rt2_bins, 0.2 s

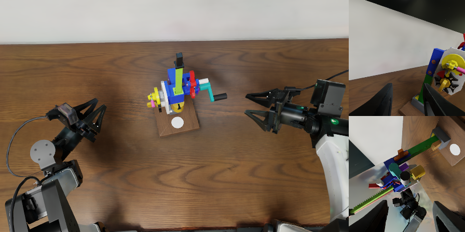R 350 -175 262, 45 81 -37, -52 -9 -85, 49. L 367 245 244, 77 -63 11, -64 -75 19, 32. Camera 50 42 932, 38 -1 -93, -3 -100 0

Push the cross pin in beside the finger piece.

0 128 128 129 128 128 128 114 128 128 128 128 128 128 162
